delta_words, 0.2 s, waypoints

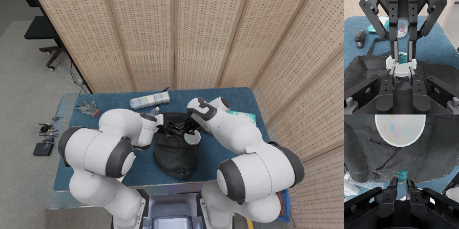R 69 980 475, -56 82 -4, 6 0 -100, 16. L 33 1005 475, 82 58 5, 5 1 -100, 25. Camera 1160, 0 86 51, 100 0 0

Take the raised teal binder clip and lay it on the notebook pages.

R left 2 up 3 tipaway 0 close 10 L right 0 close 1
